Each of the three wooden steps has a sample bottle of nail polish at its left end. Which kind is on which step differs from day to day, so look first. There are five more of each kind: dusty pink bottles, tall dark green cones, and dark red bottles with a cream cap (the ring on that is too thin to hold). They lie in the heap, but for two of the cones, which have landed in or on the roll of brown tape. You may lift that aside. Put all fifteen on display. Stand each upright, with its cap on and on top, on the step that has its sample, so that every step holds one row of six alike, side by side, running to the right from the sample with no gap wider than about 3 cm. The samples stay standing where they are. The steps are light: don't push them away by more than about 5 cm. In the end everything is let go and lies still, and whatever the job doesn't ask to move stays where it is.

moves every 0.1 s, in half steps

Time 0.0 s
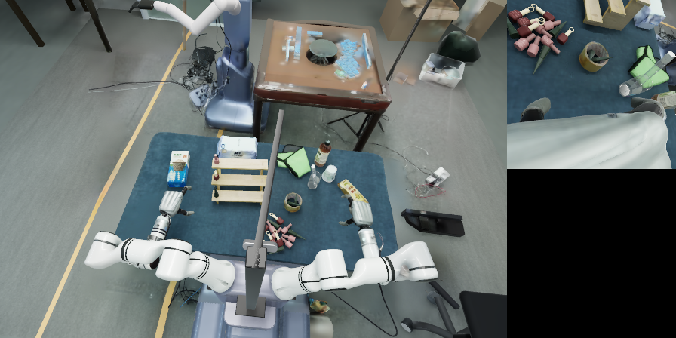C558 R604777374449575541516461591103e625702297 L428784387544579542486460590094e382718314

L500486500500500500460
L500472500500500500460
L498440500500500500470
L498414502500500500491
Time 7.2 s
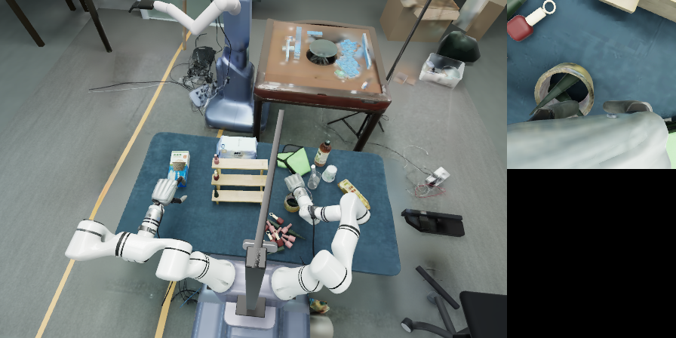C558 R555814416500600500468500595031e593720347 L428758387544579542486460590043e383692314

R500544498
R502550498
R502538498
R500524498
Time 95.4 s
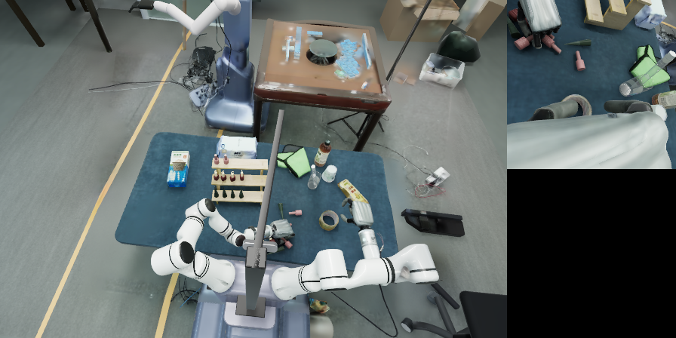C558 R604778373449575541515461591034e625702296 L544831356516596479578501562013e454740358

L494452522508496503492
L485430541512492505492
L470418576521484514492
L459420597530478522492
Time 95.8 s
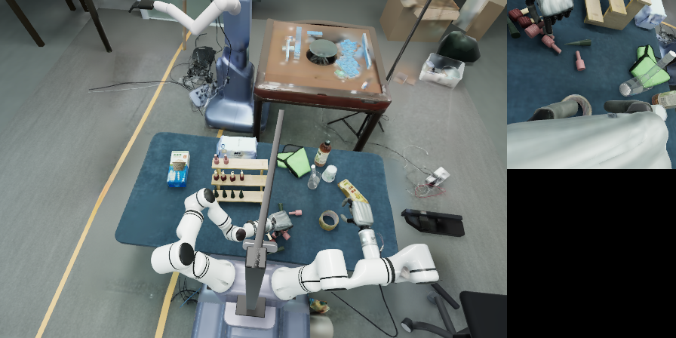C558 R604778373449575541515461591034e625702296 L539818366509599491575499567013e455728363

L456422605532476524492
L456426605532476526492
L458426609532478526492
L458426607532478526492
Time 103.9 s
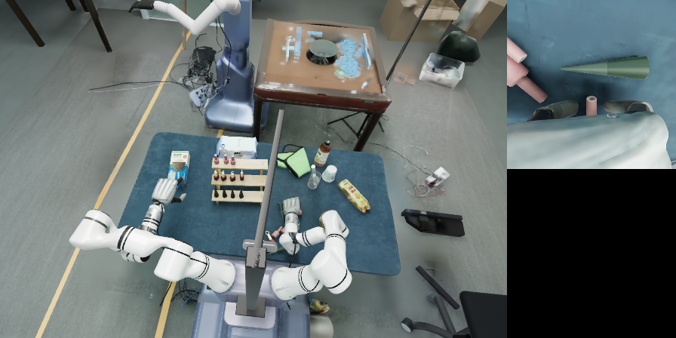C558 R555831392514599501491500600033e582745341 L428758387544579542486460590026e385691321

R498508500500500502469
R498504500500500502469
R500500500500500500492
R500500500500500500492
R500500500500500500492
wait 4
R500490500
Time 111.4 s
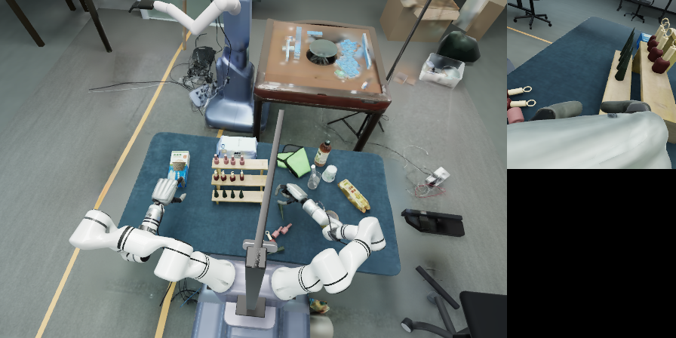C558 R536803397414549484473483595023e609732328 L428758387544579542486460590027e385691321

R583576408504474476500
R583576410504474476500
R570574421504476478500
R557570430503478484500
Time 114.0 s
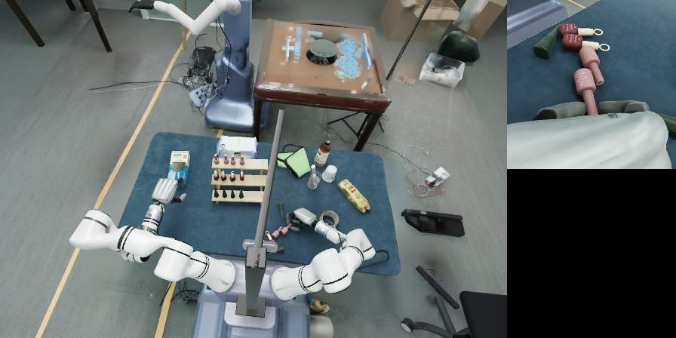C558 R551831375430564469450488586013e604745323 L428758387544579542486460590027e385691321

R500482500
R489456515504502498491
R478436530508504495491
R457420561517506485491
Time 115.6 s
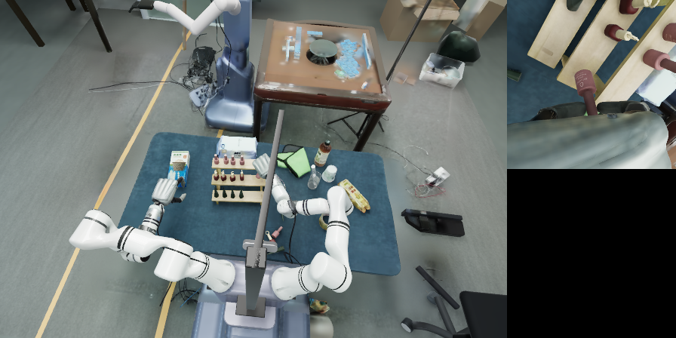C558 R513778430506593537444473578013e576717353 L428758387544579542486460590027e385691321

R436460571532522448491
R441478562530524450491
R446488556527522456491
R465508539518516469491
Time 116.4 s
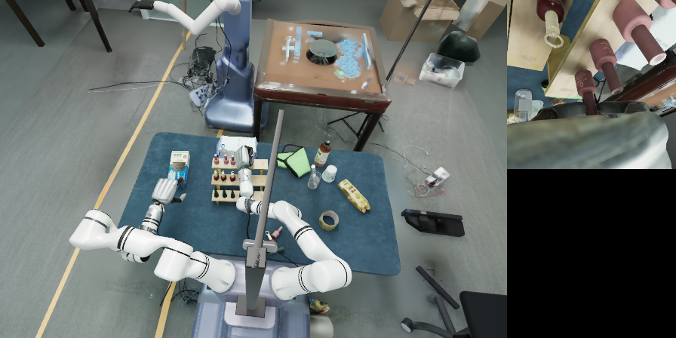C558 R501777445546573551448476582013e535728347 L428758387544579542486460590027e385691321

R500506498
hold
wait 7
R500502498
R500504498
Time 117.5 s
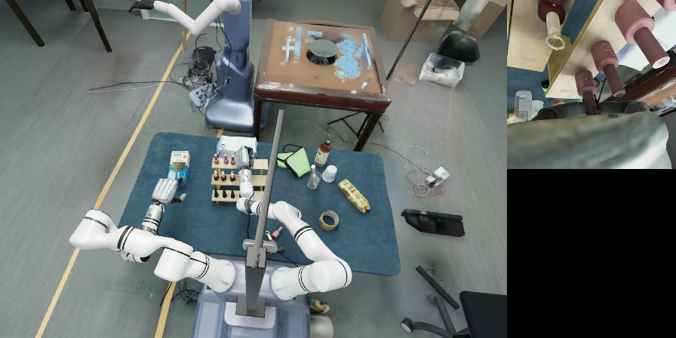C558 R501778444547572551448476582013e535729347 L428758387544579542486460590027e385691321

R500506498
R500508498
R502506500
R500506502
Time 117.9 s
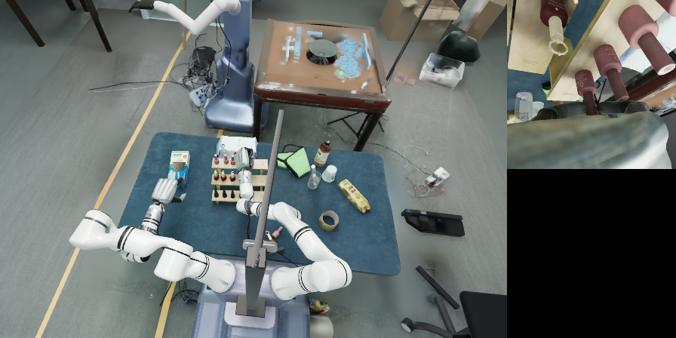C558 R501779444547572551448476582013e535730347 L428758387544579542486460590027e385691321

R500506502
R498508500
R500500500
R500500500500500500491
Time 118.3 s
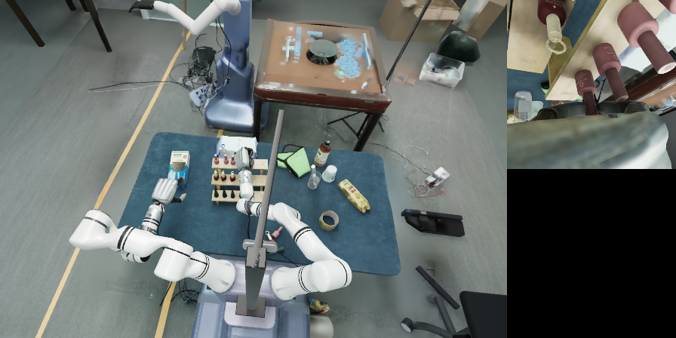C558 R501779445547572551448476582013e535731346 L428758387544579542486460590027e385691321

hold
hold
hold
hold
R498500500500500500517
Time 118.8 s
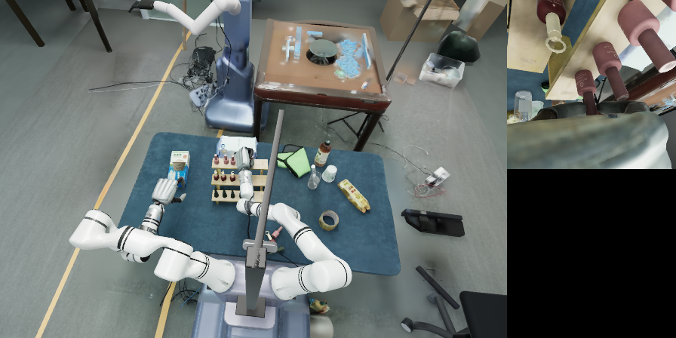C558 R502779445547572551448475582013e534731346 L428758387544579542486460590027e385691321

R498500500500500500517
R500500500500500500513
R500500500500500500505
hold
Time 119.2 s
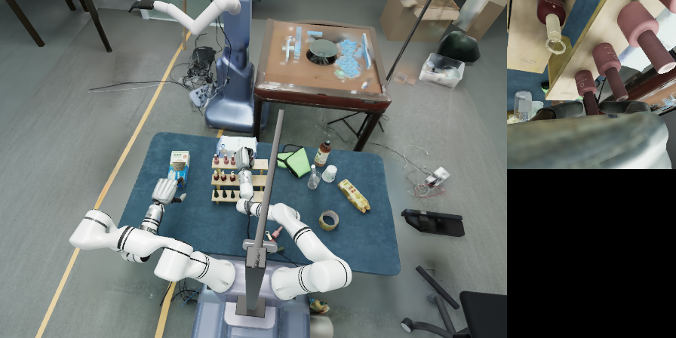C558 R501779445547572551448475582020e534730346 L428758387544579542486460590027e385691321

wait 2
R496490498
R492482495
R494462471501498508500
R498452448501496516500
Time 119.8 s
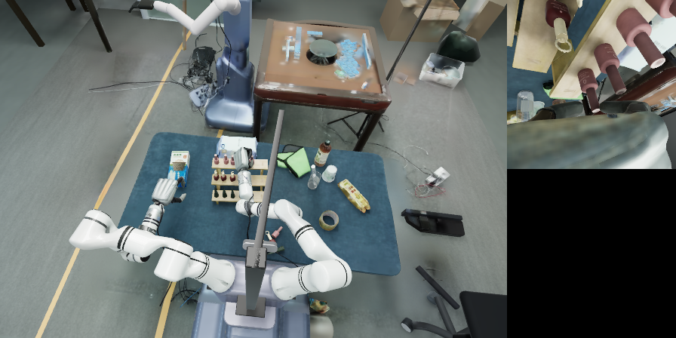C558 R500775440544574552448474581020e538727349 L428758387544579542486460590027e385691321

R526472420498492532511
R548498399495490546511
R566522393484492547507
R568530395479490545500
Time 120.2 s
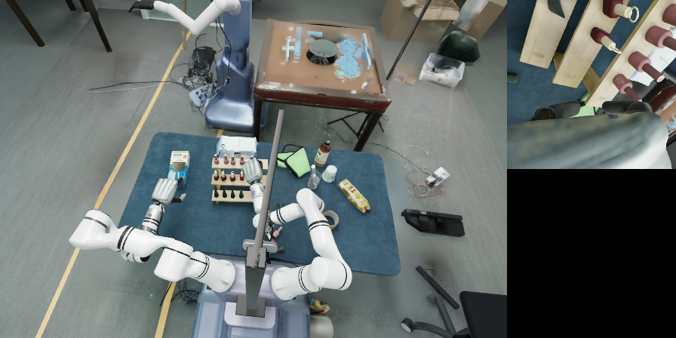C558 R508776420514587547452464580028e559722354 L428758387544579542486460590027e385691321

R568538401471492544500
R569550403465494539500
R563556406459496537500
R561564406453496537500
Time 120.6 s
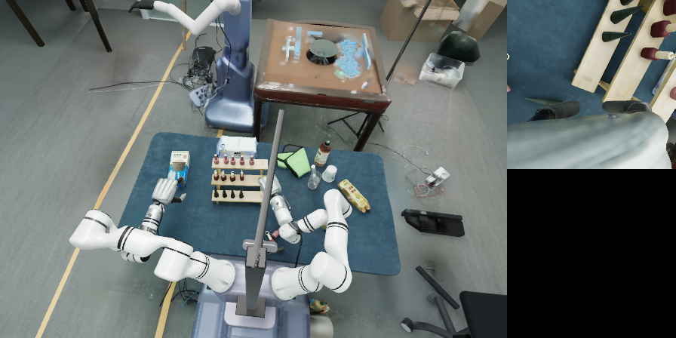C558 R520786401485596523459473587028e582721351 L428758387544579542486460590027e385691321

R555568406453498535500
R551570406453500533500
R544572399460504531500
R544570397464508529500
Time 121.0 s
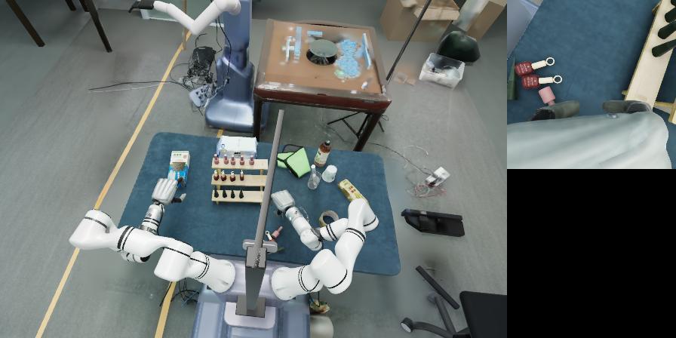C558 R529800381461592494465491593028e602722339 L428758387544579542486460590027e385691321

R538568391470510532500
R538566391477514532500
R536568388483520533500
R533566386487522533500
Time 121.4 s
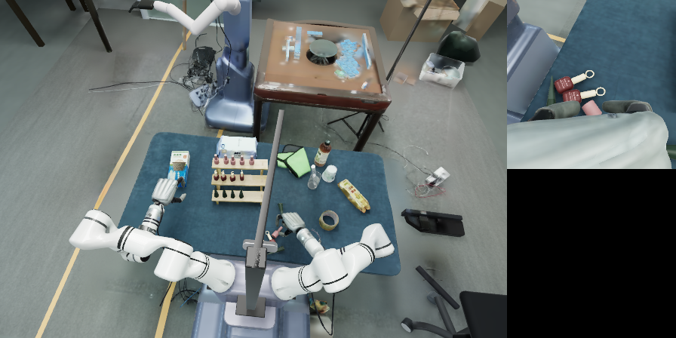C558 R535813360437577487478498598028e614733320 L428758387544579542486460590027e385691321

R526562400494520528500
R521560411498516520500
R512542445501510510500
R506532470500504502500
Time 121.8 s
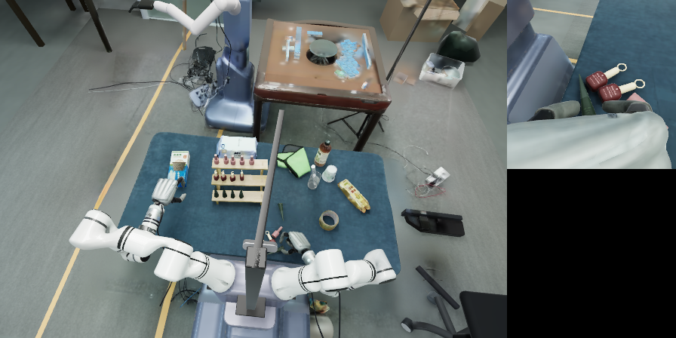C558 R539823345427568492488499599028e615743303 L428758387544579542486460590027e385691321

R500512494
R500504496
hold
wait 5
R496512500
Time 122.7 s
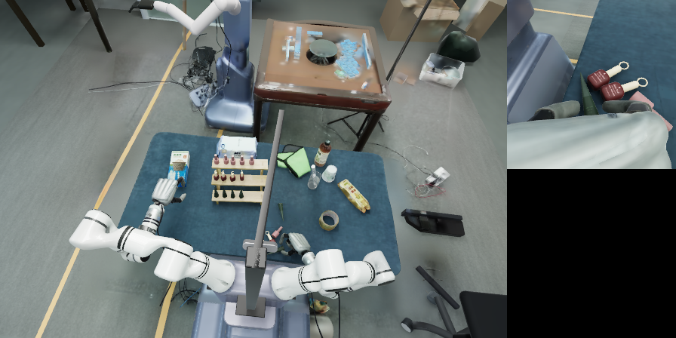C558 R539824345427568493489498599029e614744302 L428758387544579542486460590028e385691321

R492522499
R492532497
R492534495
R494526496
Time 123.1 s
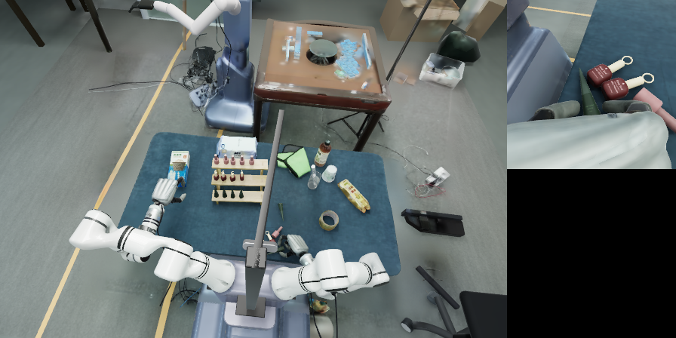C558 R537830344427568493489498599029e611748301 L428758387544579542486460590028e385691321

R494516498
R498510500500500500469
R498506500500500500469
R500504498500500500485
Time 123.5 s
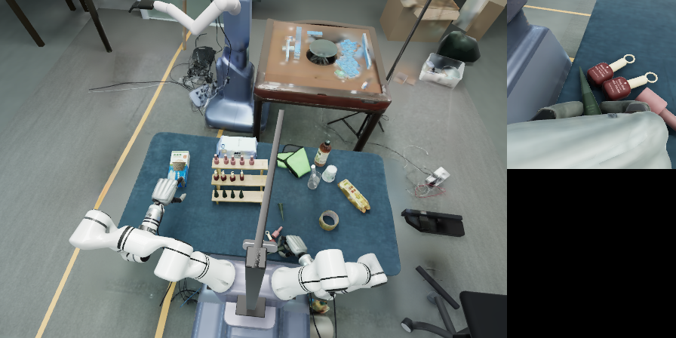C558 R537831344427568493489498599019e610750301 L428758387544579542486460590028e385691321

R502502498500500500485
R502502498500500500485
hold
hold
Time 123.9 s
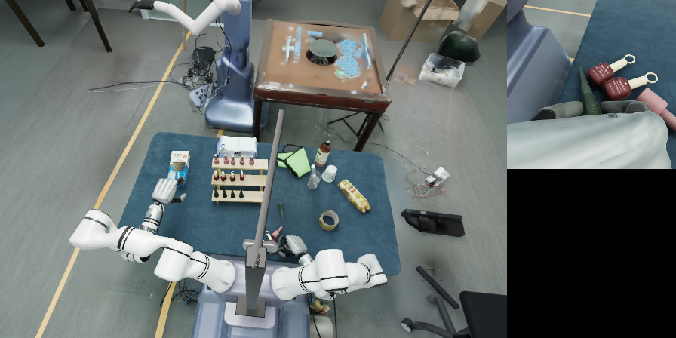C558 R537831344427568493489498599019e610749301 L428758387544579542486460590028e385691321

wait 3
R500492500
R498482500
R514462503500498502490
R529446508
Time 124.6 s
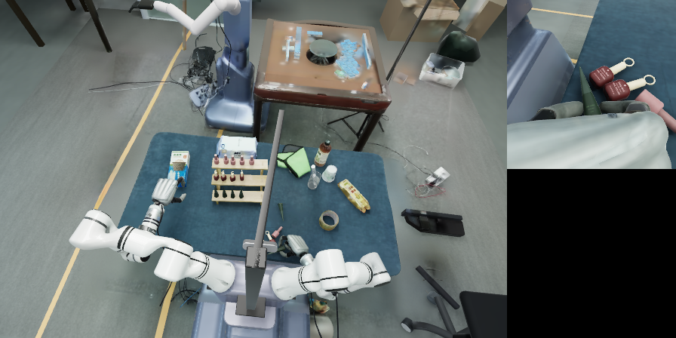C558 R539827344427568492488499599019e613746302 L428758387544579542486460590028e385691321

R571464519502494502490
R598486525502492504490
R616504531502490494490
R606502530503488492490
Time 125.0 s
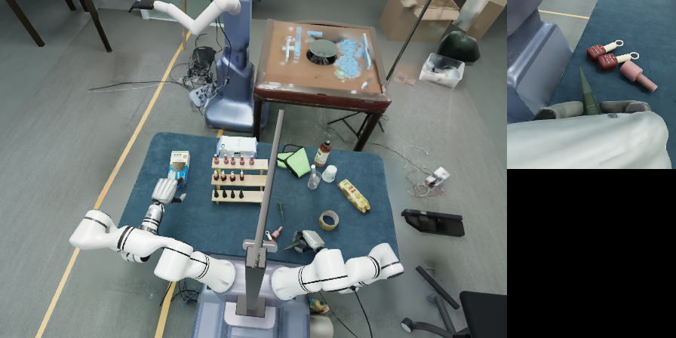C558 R558824349425566490485499599019e618735306 L428758387544579542486460590028e385691321

R575512522502490494490
R553526514502492494490
R518528505
R502526504
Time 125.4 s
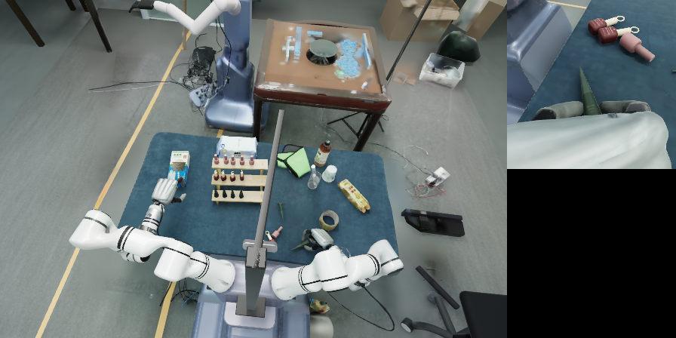C558 R568830351428568487482499598019e618734308 L428758387544579542486460590028e385691321

R492516501
R494508502
R496502502
R496500500
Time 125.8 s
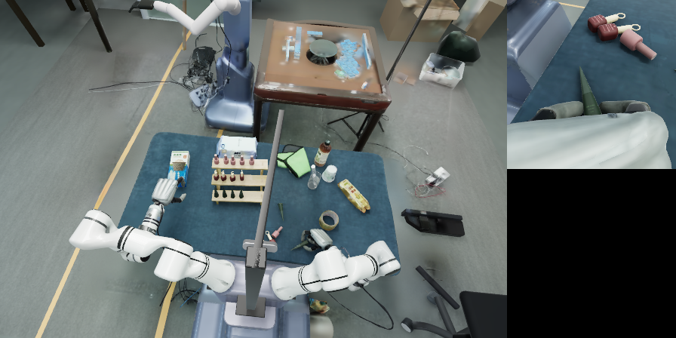C558 R567831351428568487481498598019e617736308 L428758387544579542486460590028e385691321

hold
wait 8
R498500500500500500519
R500500500500500500519
R500500500500500500516
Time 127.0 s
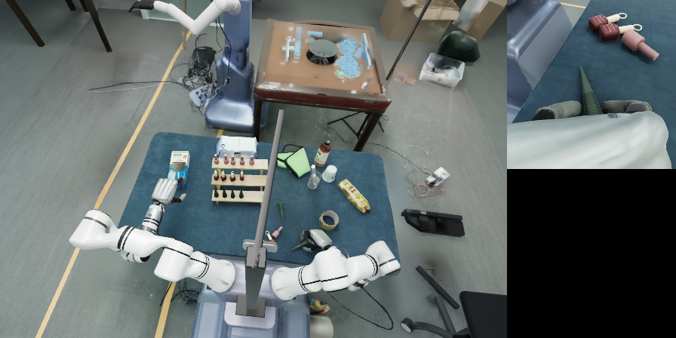C558 R567832351428568487481499598027e617736308 L428758387544579542486460590028e385691321

R500498502502500500505
hold
hold
hold
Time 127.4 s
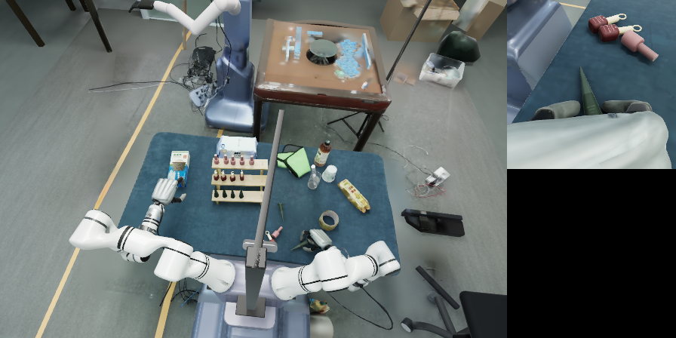C558 R566831351428568487481498598028e617736308 L428758387544579542486460590028e385691321

R504490502
R506480504
R497458520496496498500
R483442533492490495500
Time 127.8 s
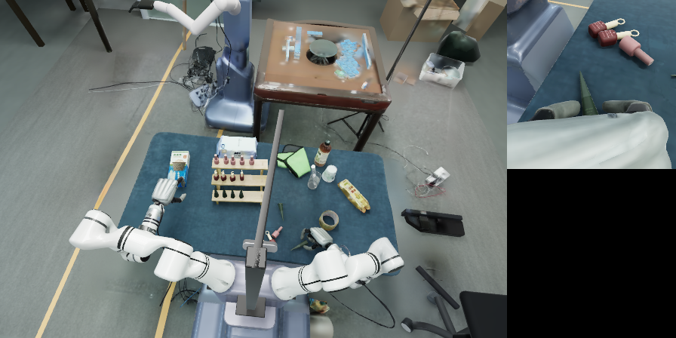C558 R566826353429568484479500598028e617730313 L428758387544579542486460590028e385691321

R448454556484478493496
R421478566479468490500
R404484571477458490500
R411484565479452490500
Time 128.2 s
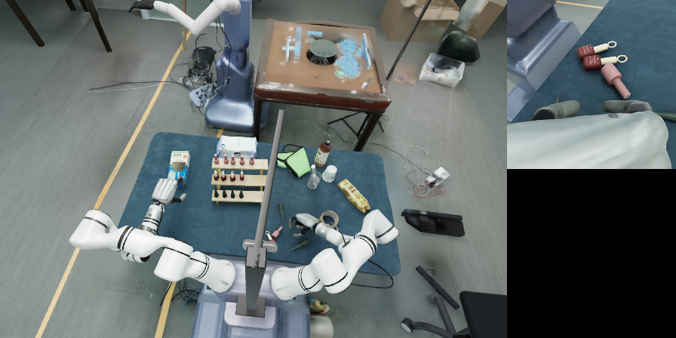C558 R551821365438567458458517589028e610717332 L428758387544579542486460590028e385691321

R423494560487450487500
R434508551491448485500
R458522525495466490500
R481526509503480492500
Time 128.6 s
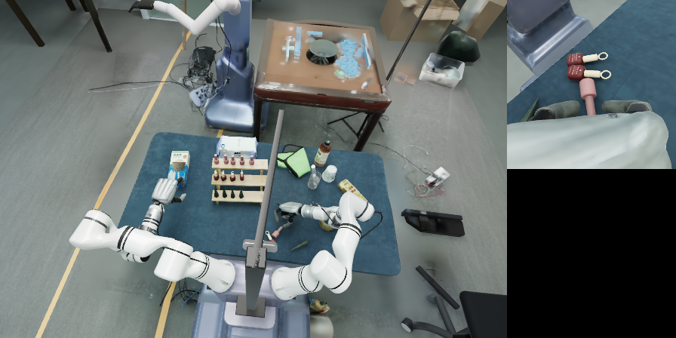C558 R539822373456567440437525574028e594714347 L428758387544579542486460590028e385691321

R496520494
R498506500
hold
hold
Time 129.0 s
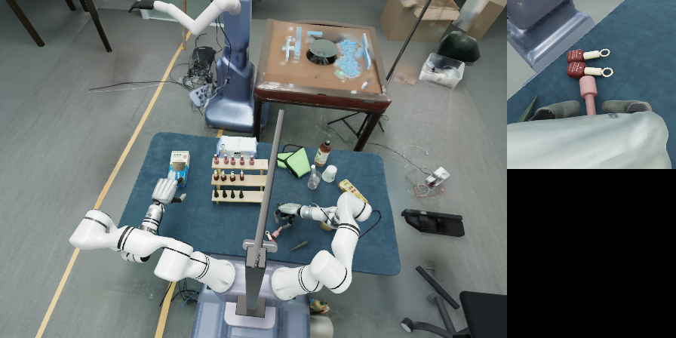C558 R539824373458567439436526573028e593716348 L428758387544579542486460590028e385691321

hold
R498510496
R499520490
R499528486
R499530488
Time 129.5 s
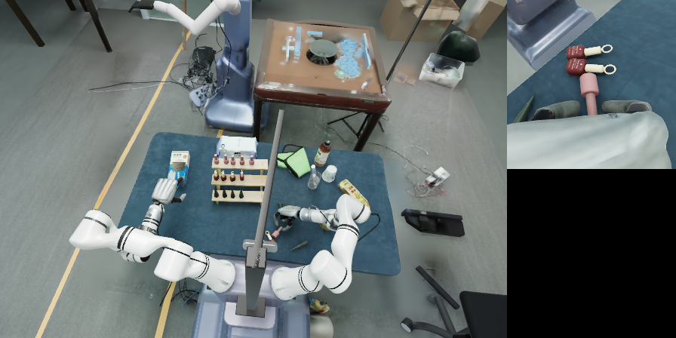C558 R539828371458567439436526572028e593719347 L428758387544579542486460590028e385691321

R499522492
R498514496
R500508502500502502473
R500506502500502502473
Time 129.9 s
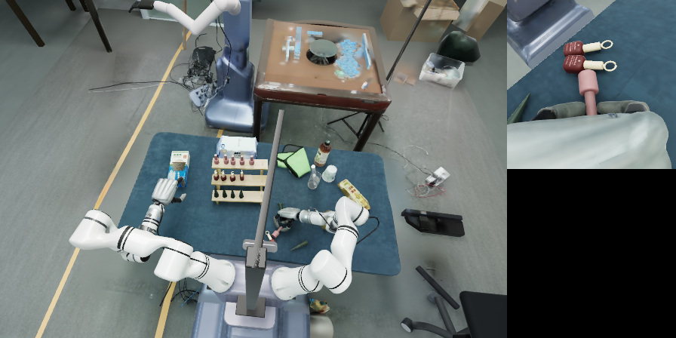C558 R539831370457567439436525573013e593722346 L428758387544579542486460590028e385691321

R500504500500500500491
R502502498500500498491
R502502498500500498491
R502502498
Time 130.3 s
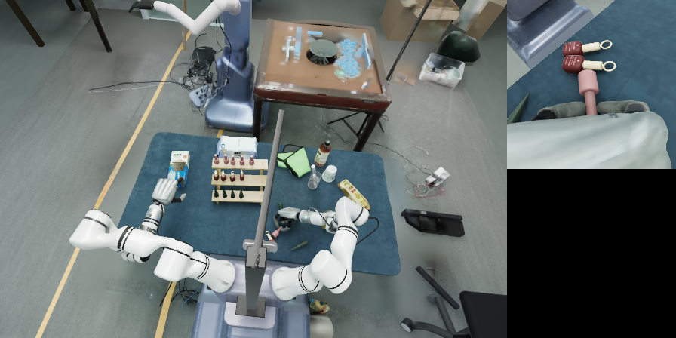C558 R539831370457567439436525573013e593722346 L428758387544579542486460590028e385691321

R502502498
R502502498
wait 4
R500490498
R498480500
R490454525512500501491
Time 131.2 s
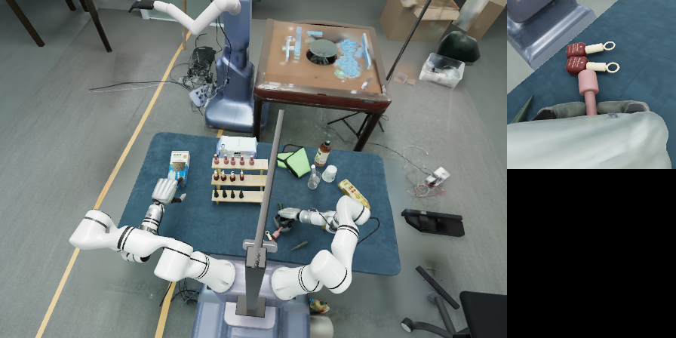C558 R539829370459568440436525572013e594719346 L428758387544579542486460590028e385691321

R482432549524498500491
R470422576544502495491
R465422594559502490491
R458416599557508490491
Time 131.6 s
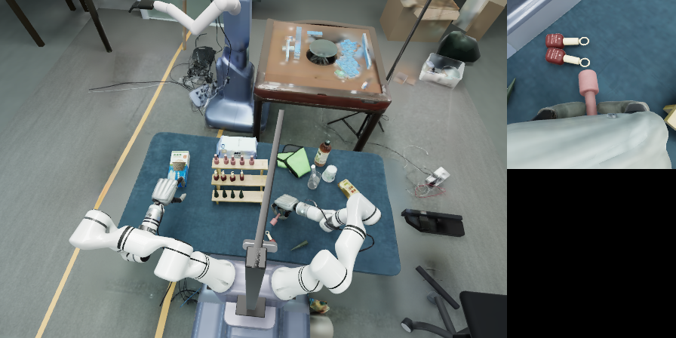C558 R535816385468589466434505575013e598712344 L428758387544579542486460590028e385691321

R458412605555510488491
R458410601549512486491
R460408599546512481491
R461406597544512477491
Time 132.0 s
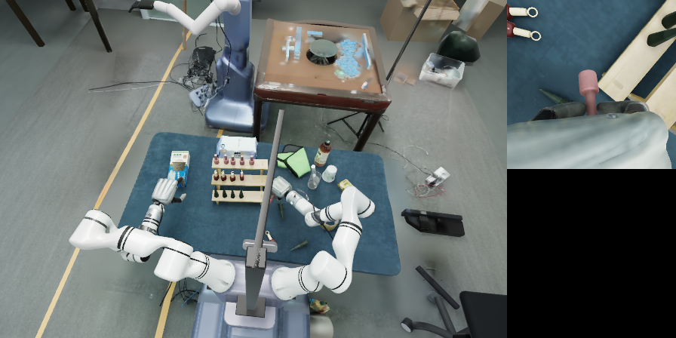C558 R528799405482598502438487577013e590707349 L428758387544579542486460590028e385691321

R461406597544512473491
R459410595540514469491
R459412593539514465491
R455420597535518459491
